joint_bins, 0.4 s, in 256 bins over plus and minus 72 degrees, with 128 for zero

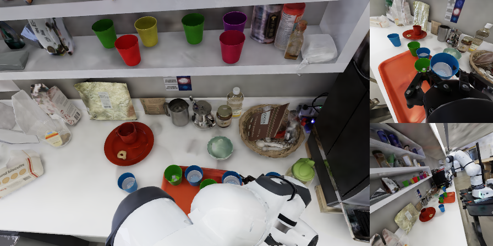R joints -28 27 -23 -128 82 108 24, 464 -264 143, 67 55 -50, 66 -74 8, 68. Camera 138 -199 1029, 56 12 -82, 7 -99 -11

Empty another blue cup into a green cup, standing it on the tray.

126 142 131 134 134 128 120 81
